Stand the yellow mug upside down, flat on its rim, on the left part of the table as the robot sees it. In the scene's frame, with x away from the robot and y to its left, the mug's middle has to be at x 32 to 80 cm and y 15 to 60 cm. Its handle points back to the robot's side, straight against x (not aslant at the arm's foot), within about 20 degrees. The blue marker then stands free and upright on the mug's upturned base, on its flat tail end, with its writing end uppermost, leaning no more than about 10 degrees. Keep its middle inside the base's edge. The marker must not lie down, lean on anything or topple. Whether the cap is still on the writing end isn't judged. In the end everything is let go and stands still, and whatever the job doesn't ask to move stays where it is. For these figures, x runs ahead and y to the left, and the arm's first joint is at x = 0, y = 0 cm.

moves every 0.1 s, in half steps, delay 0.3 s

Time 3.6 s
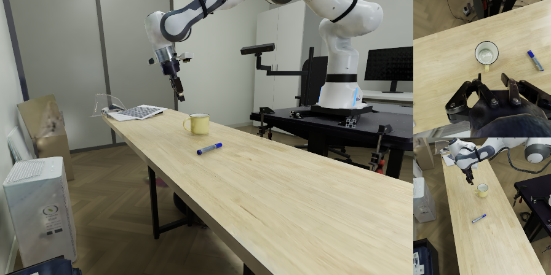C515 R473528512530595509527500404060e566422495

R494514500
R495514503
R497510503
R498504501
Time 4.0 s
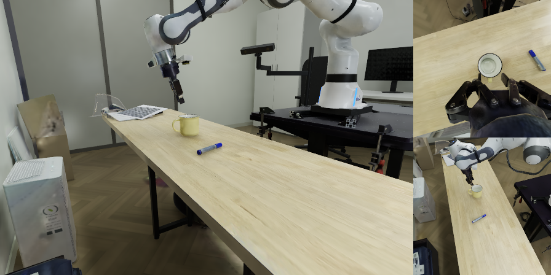C515 R473531512531595508526500404060e564425496

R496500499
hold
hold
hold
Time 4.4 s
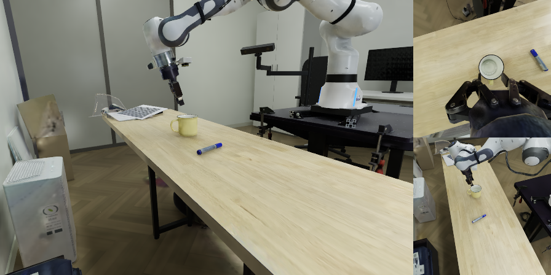C515 R473533513531595508526500403060e564427496

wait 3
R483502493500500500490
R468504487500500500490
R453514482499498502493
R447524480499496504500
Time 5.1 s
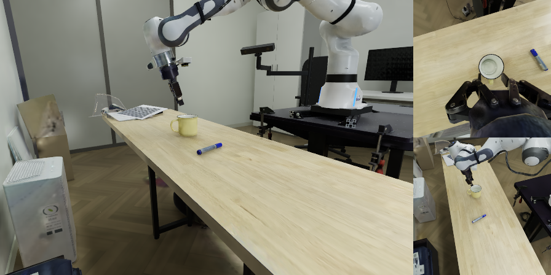C515 R472533513531595508526500403060e563429497

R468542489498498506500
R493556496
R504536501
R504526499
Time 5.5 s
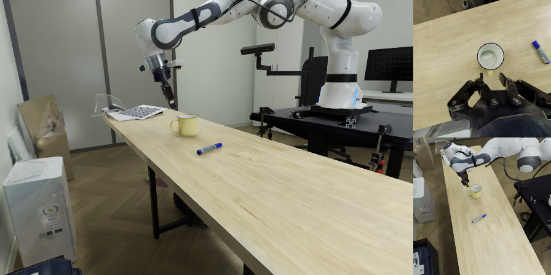C515 R463537509529595508528500404051e560442500

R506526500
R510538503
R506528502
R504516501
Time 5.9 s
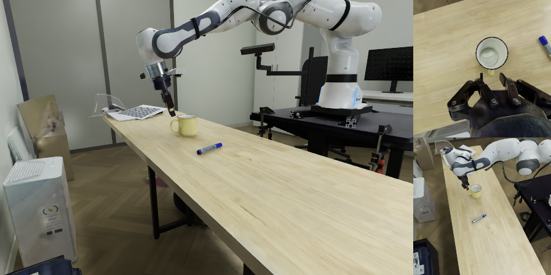C515 R464545509528596508527500404051e560446500

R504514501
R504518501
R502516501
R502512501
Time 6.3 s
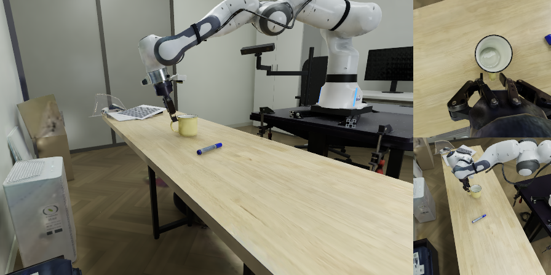C515 R465550509528596508527500404051e560447500

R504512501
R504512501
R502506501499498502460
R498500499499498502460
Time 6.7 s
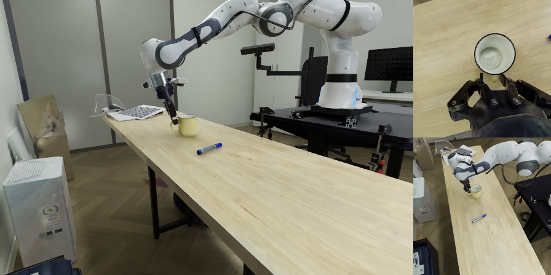C515 R466553510528596508527500404051e560448499

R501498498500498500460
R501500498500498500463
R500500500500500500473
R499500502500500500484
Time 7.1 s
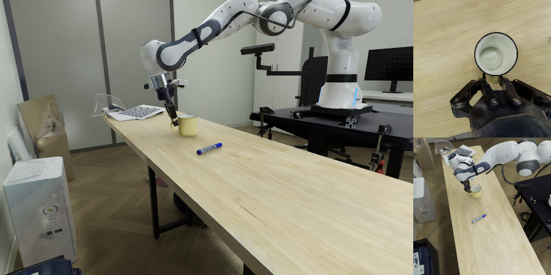C515 R466555510527596507528500404032e560447499

R499500502502500501484
R500500500502498501484
hold
hold
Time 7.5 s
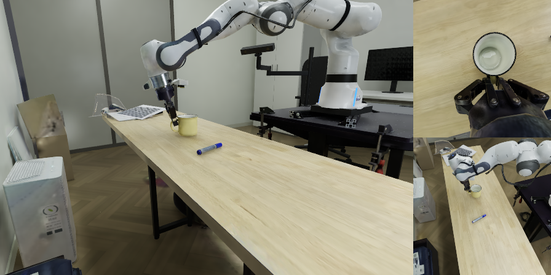C515 R466555510527596507528499404017e560447499

hold
hold
R500482500
R500464500
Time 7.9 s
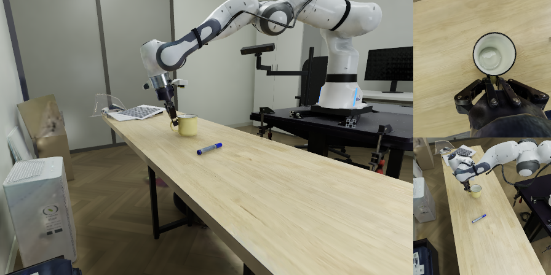C515 R466555509527596508529500404017e560446499

R508446481497494503490
R515442463496490507490
R524456447496484513490
R527468443496478515490
R529476444493476517490
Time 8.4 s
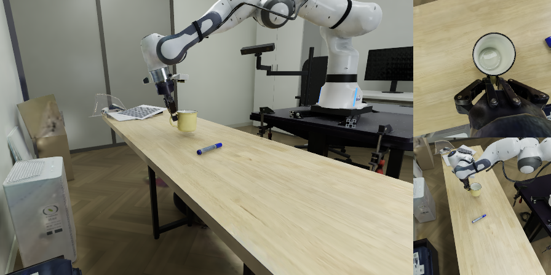C515 R466547508525597508531499405017e561439497

R529474444491476518490
R529474444488474519490
R531474444486474519490
R530478442486474519490
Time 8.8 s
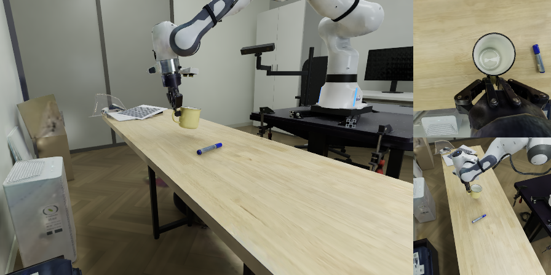C515 R471541496512599506546500411017e568419489

R530478442484472518490
R530478440482472518490
R531478443482472518490
R530478446481472515490
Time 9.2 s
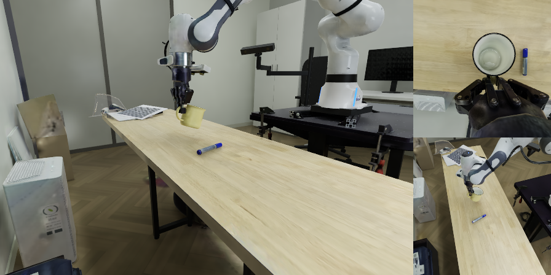C515 R476537484497600498564500423017e576405489

R532482441479472515490
R529482444477470514490
R528482446477470514490
R530482446476472512490
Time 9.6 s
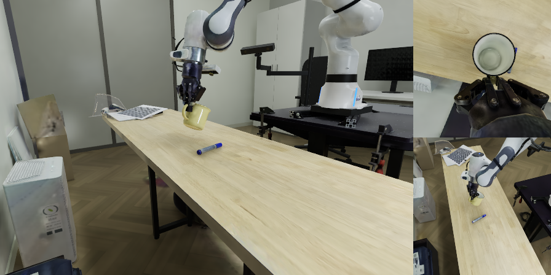C515 R483533472488598484579500438017e581397493

R528480446476472512490
R528482448474470511490
R525482449474472509490
R525486449473472507490
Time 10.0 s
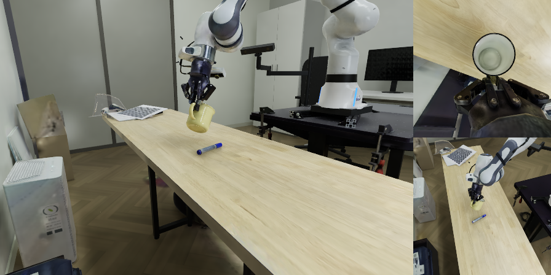C515 R490531461485593465591499458017e583394501

R523486449473470507490
R523486449474470505490
R520484452474472503490
R518486451472472502490
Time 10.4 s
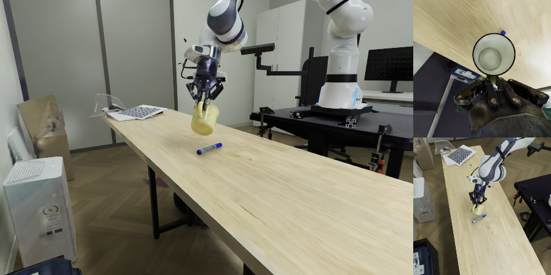C515 R497529451489584447598499479017e582394510

R518488451471472500490
R515490454471470498490
R515490454473470498490
R513490454474472497490
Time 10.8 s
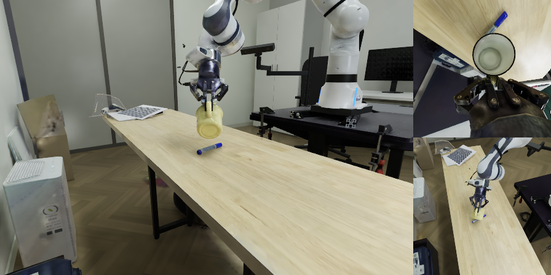C515 R503527441501573431600499501017e579398517

R513492456474470495490
R510494457473470492490
R509496455476470491490
R512504451476470491490
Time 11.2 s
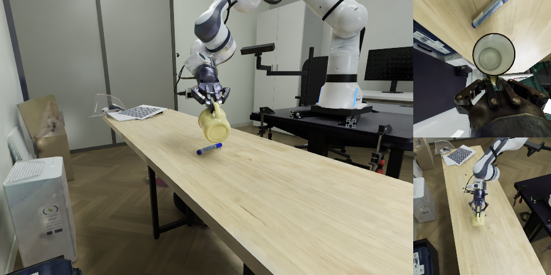C515 R508527432519559421597499523017e573407521

R509506446476470489490
R505516456482478491490
R501522469489486495490
R500514477493492496490
